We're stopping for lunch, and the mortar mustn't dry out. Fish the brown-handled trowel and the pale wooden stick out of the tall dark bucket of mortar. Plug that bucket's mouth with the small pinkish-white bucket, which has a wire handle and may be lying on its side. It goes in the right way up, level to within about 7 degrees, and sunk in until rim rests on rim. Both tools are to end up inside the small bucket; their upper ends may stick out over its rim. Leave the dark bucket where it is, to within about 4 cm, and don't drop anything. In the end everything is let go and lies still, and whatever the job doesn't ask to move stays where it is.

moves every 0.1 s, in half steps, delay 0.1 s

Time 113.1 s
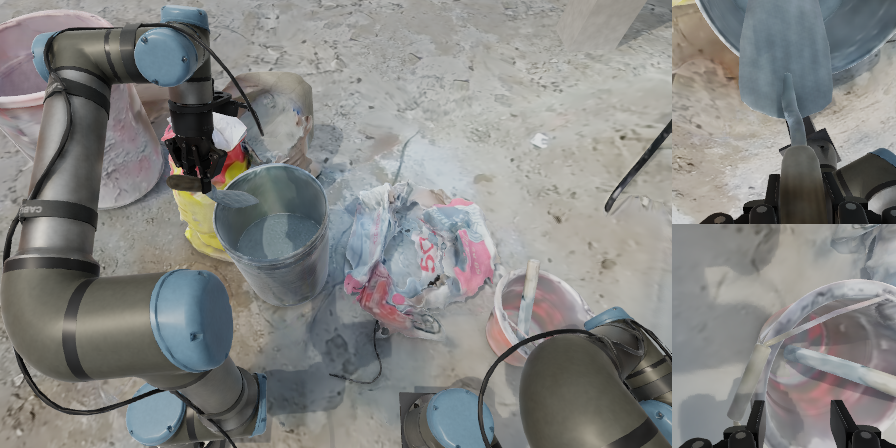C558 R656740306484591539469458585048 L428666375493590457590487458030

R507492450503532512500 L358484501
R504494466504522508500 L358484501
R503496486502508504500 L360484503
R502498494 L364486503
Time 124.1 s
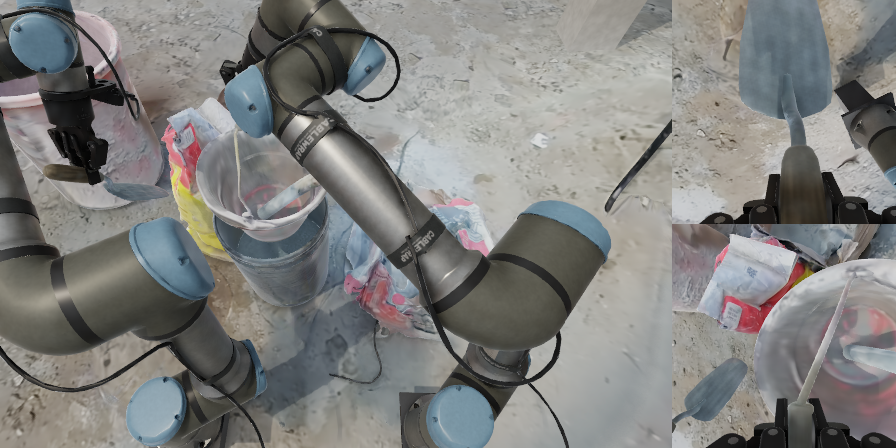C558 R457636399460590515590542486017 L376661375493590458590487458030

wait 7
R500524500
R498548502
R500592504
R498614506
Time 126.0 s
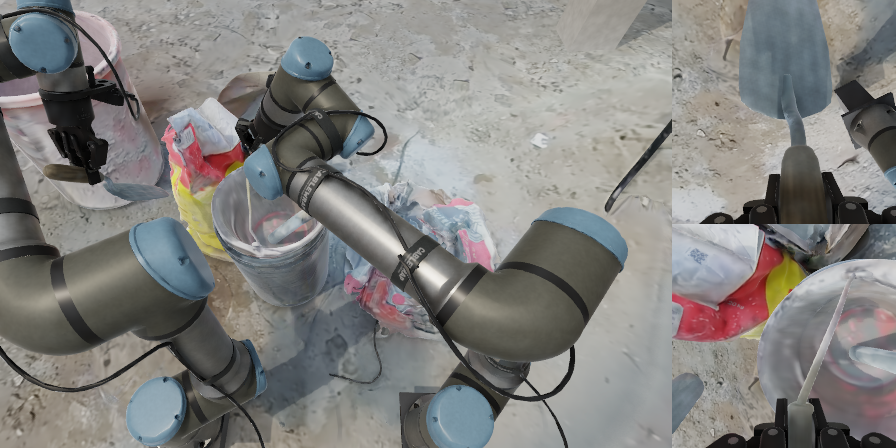C558 R456671400460590516589543486017 L376661375493590458590487458030

R500504498
R500504498
R500504498
R500504498
R500504498
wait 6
R500502498498500500514
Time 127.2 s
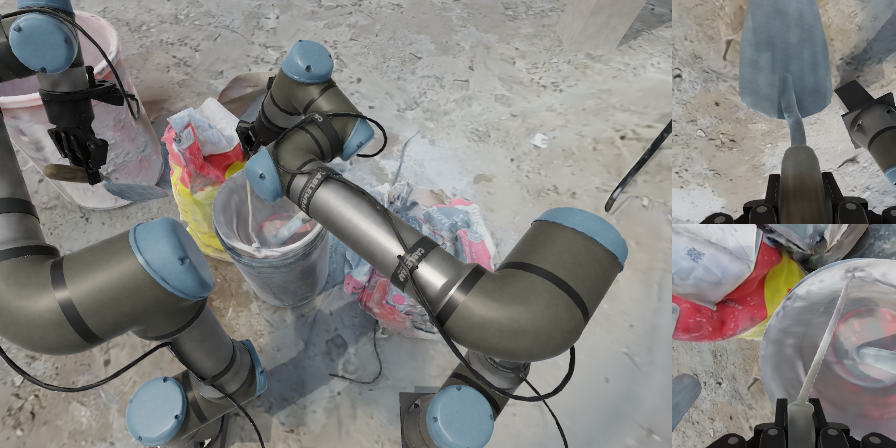C558 R456671400460590516589543486017 L376661375493590458590487458030

R500502498498500500506
R500502498498500498506
hold
hold
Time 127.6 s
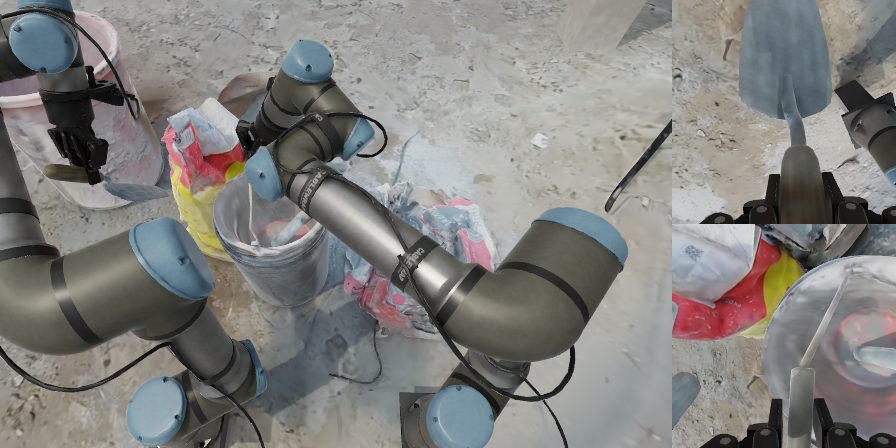C558 R456671400460591515590542486023 L376661375493590458590487458030

hold
hold
hold
R502510502500500500477
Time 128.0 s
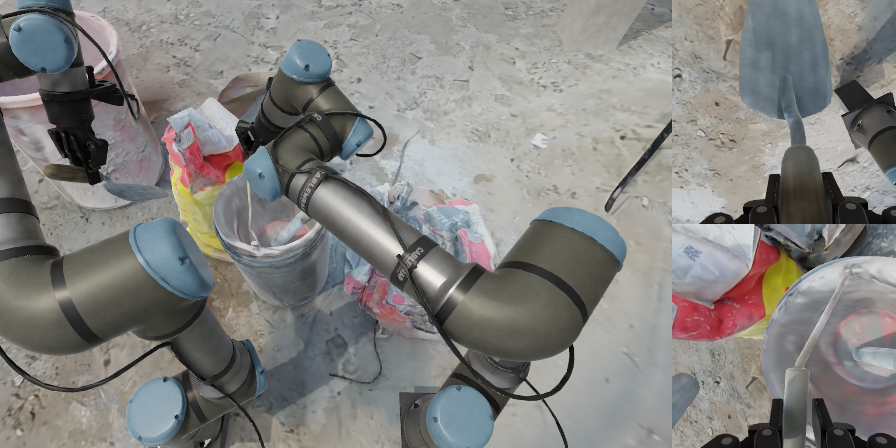C558 R456671400460591515590542486023 L376661375493590458590487458030

R506520506500500500477
R506520504500500500479
R508512502500502498482
R508488502500514498483
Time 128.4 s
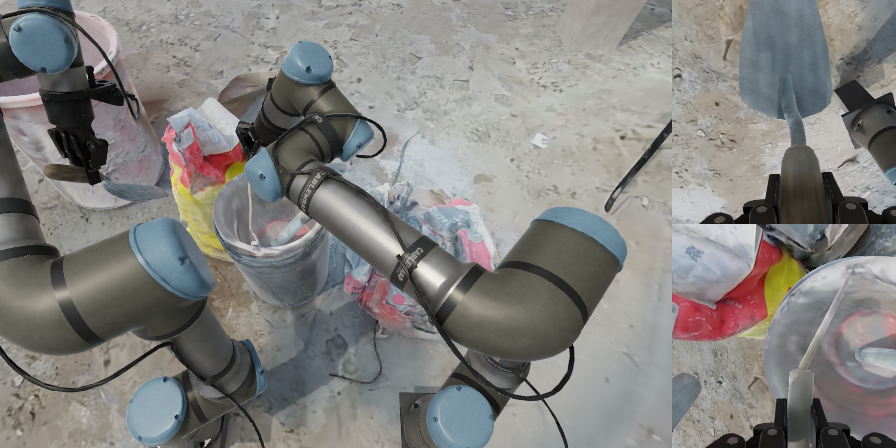C558 R456672400459590515589543486017 L376661375493590458590487458030

R508464502500526498483
R504456502498544498490
R500456500502552502490
R502476500502558502490
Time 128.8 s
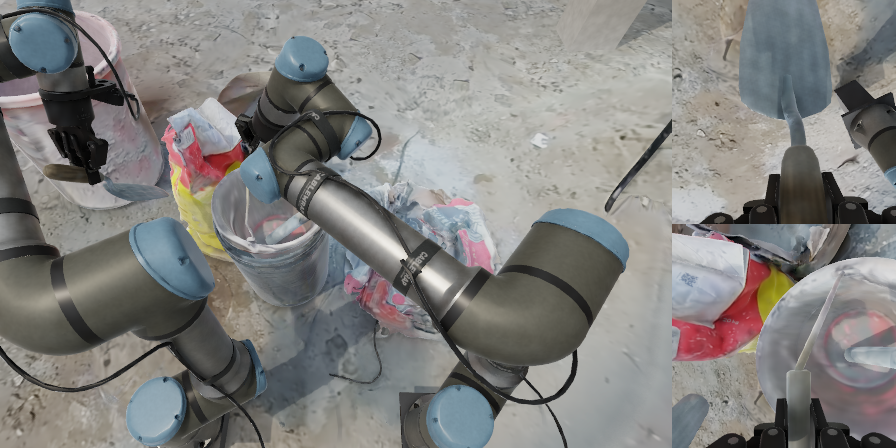C558 R457667400465591523584541465017 L376661375493590458590487458030

R502484500502556500490
R504494500500556500490
R502498500500556500490
R504506500502546502490
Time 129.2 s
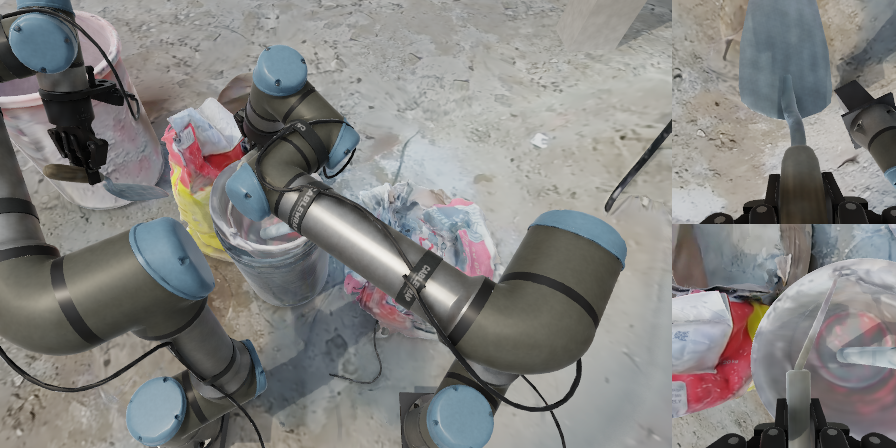C558 R457666400475591534569541440017 L376661375493590458590487458030

R502518500502534500490
R502528500502520500490
R500528500500514500490
R500522500500506500514
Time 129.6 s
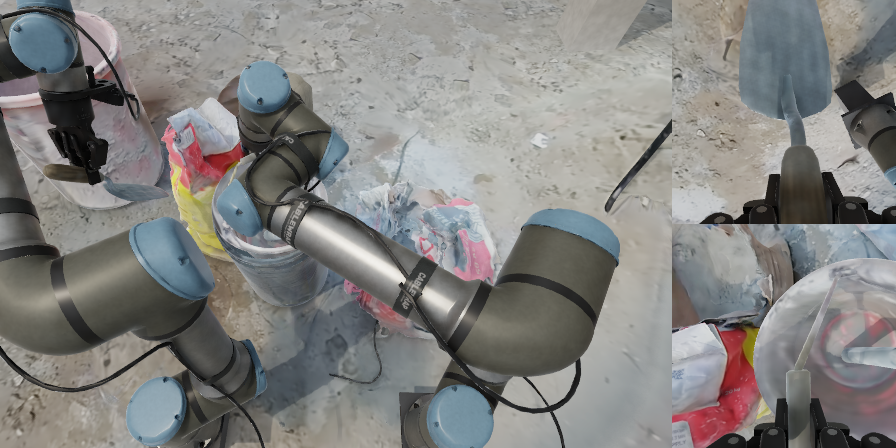C558 R458670400482590539554542427017 L376661375493590458590487458030

R500508500500502500506
R502502500500500500506
hold
hold
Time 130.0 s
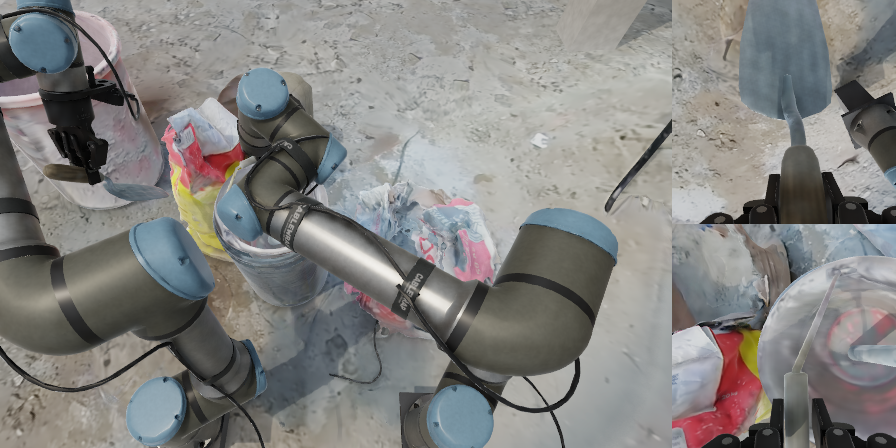C558 R457671400482590539553542426022 L376661375493590458590487458030

hold
R519506483502494502500
R536512466504488502500
R557520439510490509500
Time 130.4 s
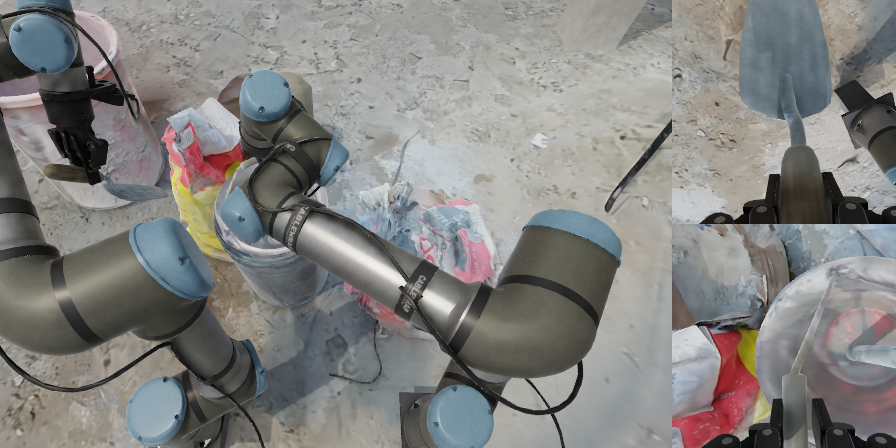C558 R460673398481590539555543429022 L376661375493590458590487458030

R564524425513496511500
R566538417517500513500
R562548421517500513500
R556564427517500513500
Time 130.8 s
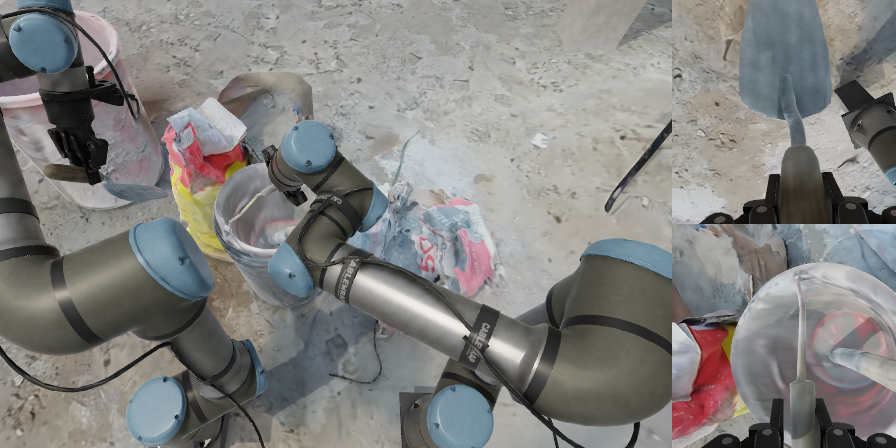C558 R471678385475585546554552433022 L376661375493590458590487458030

R554570431515500513500
R543574442515500513500
R537572452513500513500
R524558467512500509500
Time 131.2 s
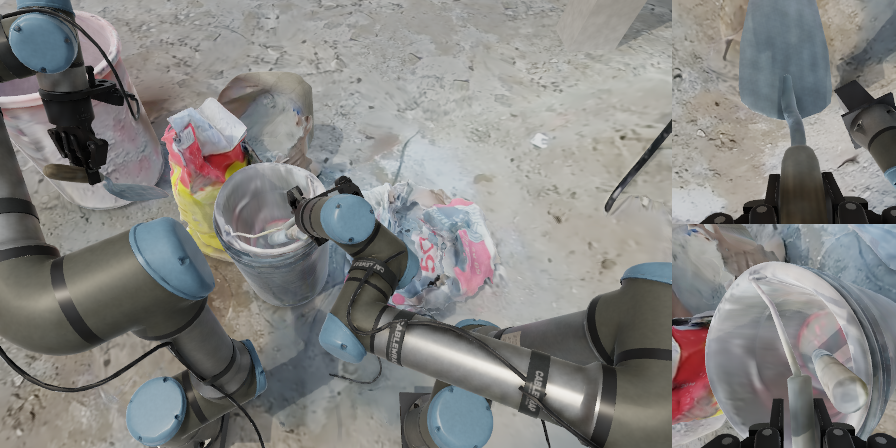C558 R481693372467577555548564440022 L376661375493590458590487458030

R517542477508500506500
R507520490504500502525
R502508496500500502525
R507482486500500500524
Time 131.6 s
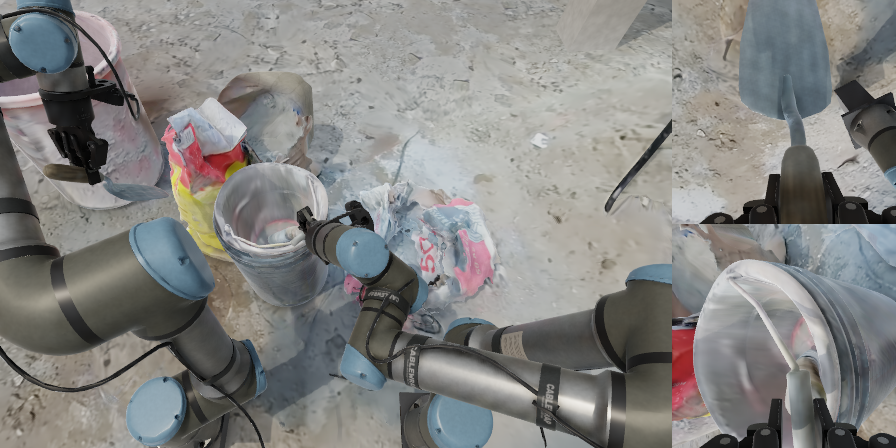C558 R483699370465574557547567442038 L376661375493590458590487458030

R513464473500500500510
R534434454 L522496503496504504490
R551420445 L546494506494506506490
R586422456492502494500 L586488510490512507490
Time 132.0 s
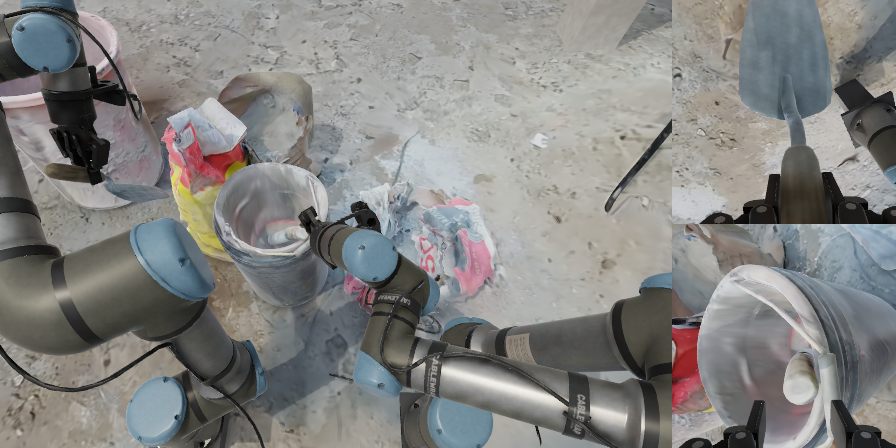C558 R489689362466574557547566442048 L380661376491589456589488457030

R609438476483502487500 L607484514487516509490
R628456495477502483500 L627482517483520511490
R632462501477502483500 L629482517483520513490
R634466505477504483500 L631482517483520513490
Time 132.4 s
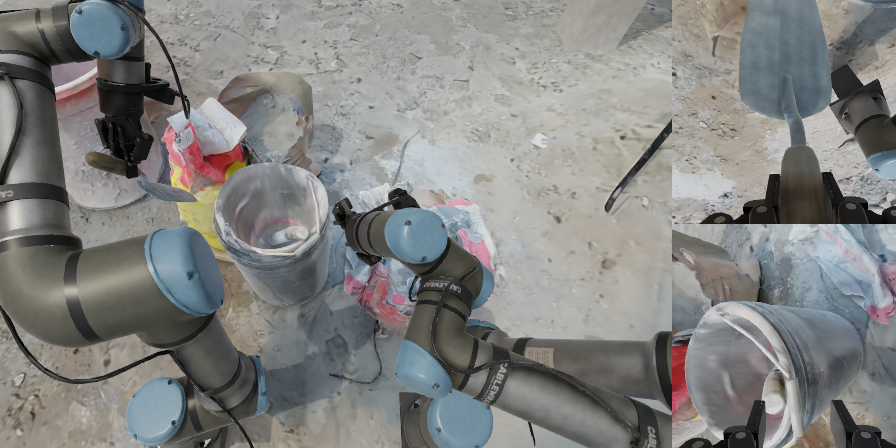C558 R511680360474584548552554434048 L402658378480584449585489448030

R634466505477504483500 L633480519485520513490
R628468505479502483500 L629482519485520513490
R624470504481502483500 L627482519487520515490
R602474505483502485500 L607486516489516513490
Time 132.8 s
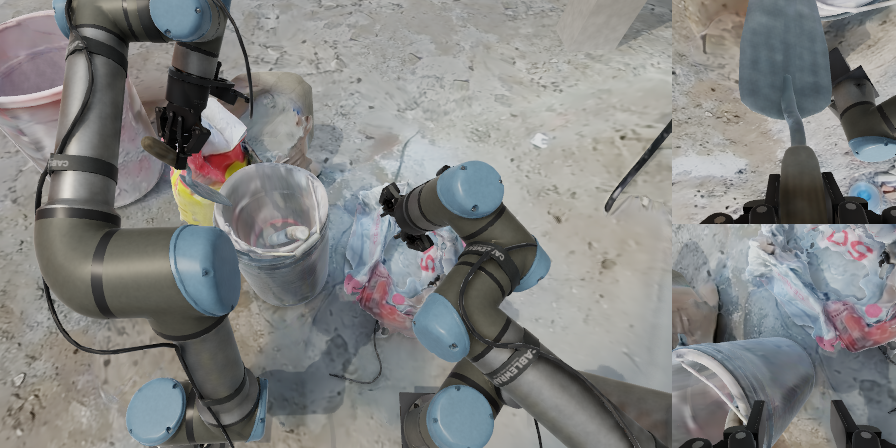C558 R536674360485592536556538426048 L426654382466576445578491438030

R586478504485502489500 L593488515489514511490
R554486503490500493500 L564492509492510508490
R538490502494500496500 L548494506494508506490
R514496501 L520496503
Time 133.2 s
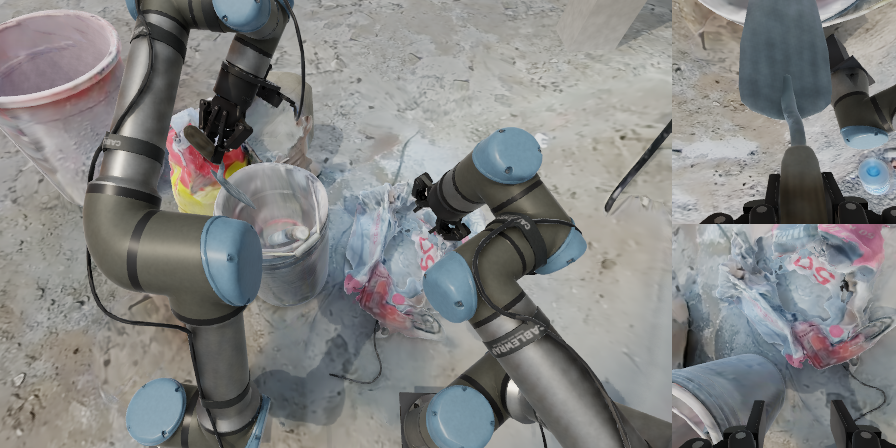C558 R548671361491595529557529423048 L440652384457571444574492433030

R508496500 L508498502
hold
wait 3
L500524500
L500546500
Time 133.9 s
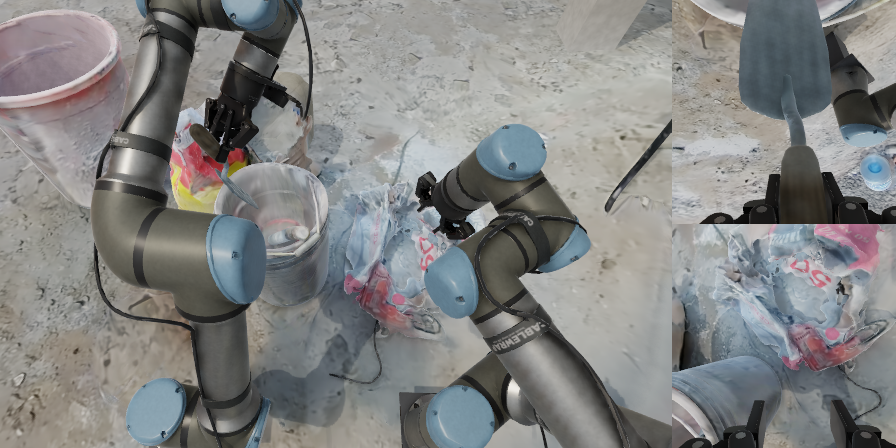C558 R549671361491595529557529423048 L441653384456571444573492433030

L502586500
L504608500
L504630500
L504632500
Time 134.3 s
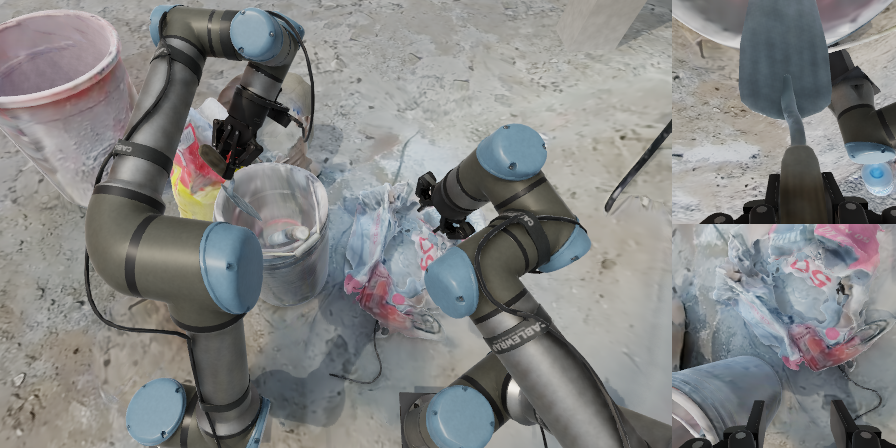C558 R549671361491595529557529423048 L441669385456570444574492433030

L504630500
L504626500
L502606498
L502590498
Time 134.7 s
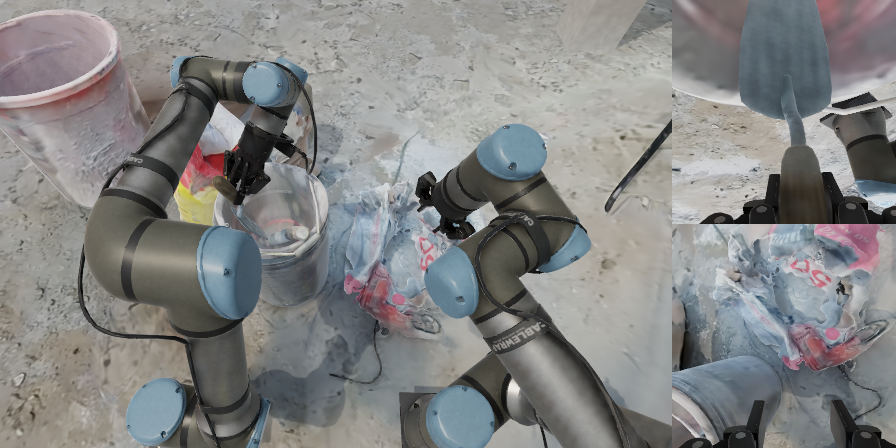C558 R549671361491595529557529423048 L441695385456571444574492433030

L502570498
L502562500
L502550500
L502544500
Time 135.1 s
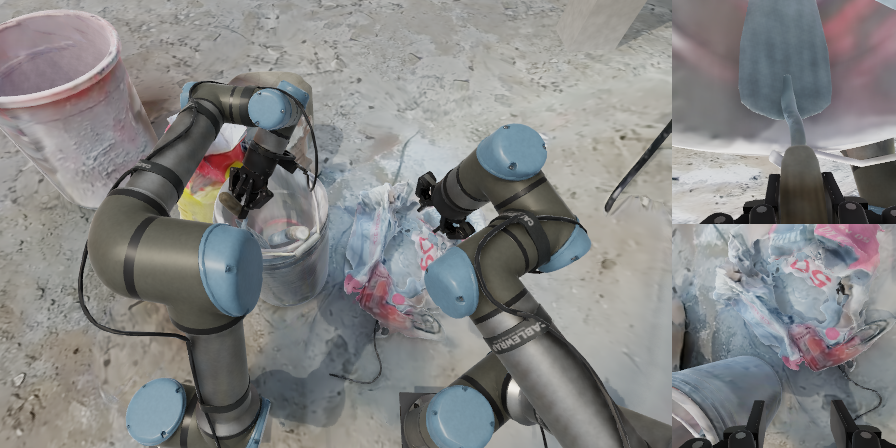C558 R549671361491595529557529423048 L441707385456571444574492433030

L502524498500500500528
L502512498500500500528
L502502498500500500528
L500502498500500500520
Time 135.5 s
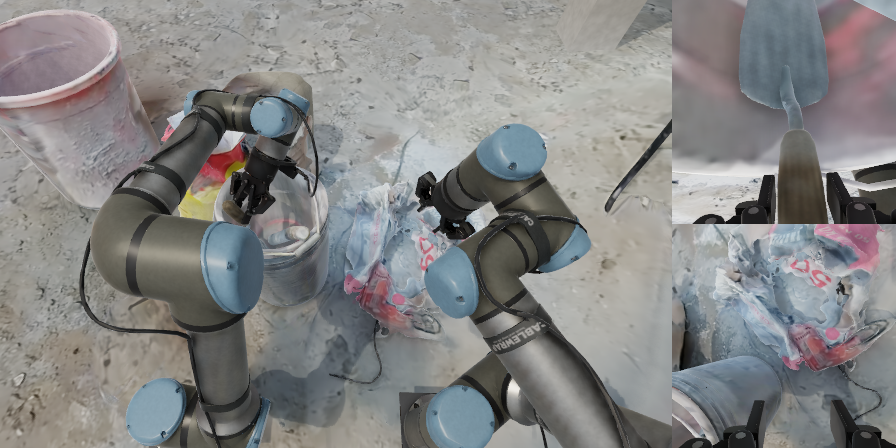C558 R549671361491595529557529423048 L441710385456571444574492433044

L500500500500500500507
hold
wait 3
L511482513
L523466527
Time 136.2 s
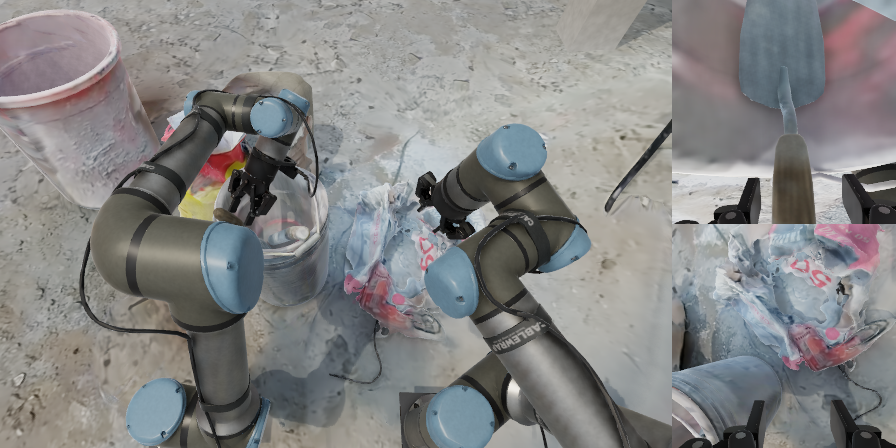C558 R549671361491595529557529423048 L442709385456571444574492433058

L539436550
L547418563
L529398556511496491500
L504392538519494481500
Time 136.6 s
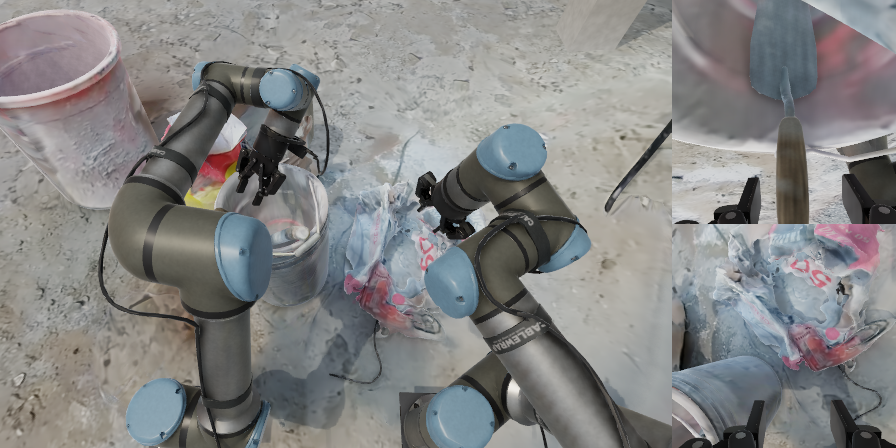C558 R549671361491595529557529423048 L449695395457572445574492433058

L458394504536490464500
L431398482544486454500
L410404463551484449500
L408404463551484451500
